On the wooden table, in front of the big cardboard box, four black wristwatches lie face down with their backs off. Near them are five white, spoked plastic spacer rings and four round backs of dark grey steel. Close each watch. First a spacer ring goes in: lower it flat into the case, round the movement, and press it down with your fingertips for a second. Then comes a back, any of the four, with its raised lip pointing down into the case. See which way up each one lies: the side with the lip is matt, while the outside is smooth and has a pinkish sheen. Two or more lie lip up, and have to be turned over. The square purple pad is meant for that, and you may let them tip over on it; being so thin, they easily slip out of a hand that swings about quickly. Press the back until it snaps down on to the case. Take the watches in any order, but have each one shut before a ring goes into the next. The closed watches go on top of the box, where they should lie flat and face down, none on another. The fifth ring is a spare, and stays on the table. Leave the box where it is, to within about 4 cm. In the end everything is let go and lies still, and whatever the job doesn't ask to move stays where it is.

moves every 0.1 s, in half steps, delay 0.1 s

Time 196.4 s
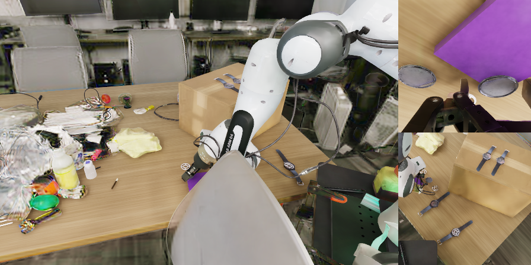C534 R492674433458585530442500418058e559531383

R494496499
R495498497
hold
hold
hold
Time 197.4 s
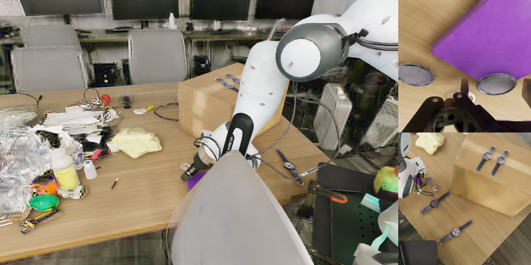C534 R492674433456584532441500419058e558532382

hold
R500500498500498500460
R500500498500498500460
R500500498500498500460
R500500498500498500460
R500500498500498500460
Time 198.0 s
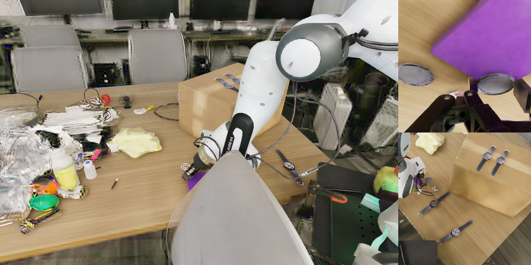C534 R492674433456584532441500419042e558532382

R500500498500498500460
R500472498498500500460
R501444498
R503444495489512499490
R508450492479526499490
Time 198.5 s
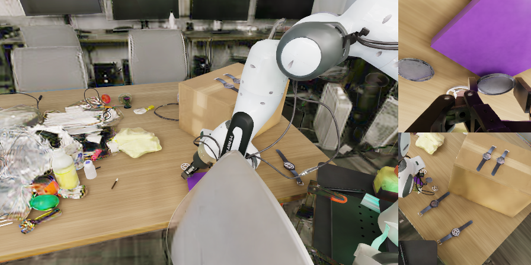C534 R491671434455583533441500419042e558531382

R515466486468536497490
R518478483465542498490
R520484481463544499490
R520488483461546499490
R520488483461546499490
